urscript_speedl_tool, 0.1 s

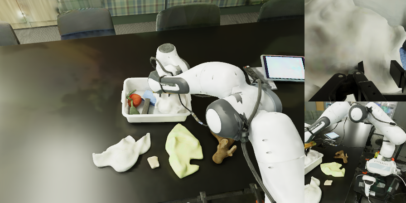R 65 970 797, 2 100 8, -100 2 5, 45. Camera 1073, 0 79 61, 100 0 0

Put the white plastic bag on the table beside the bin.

speedl(in_tool([-0.001, 0.001, 0.025, 0.00, 0.00, 0.00]), a=5)
rq_move(126)
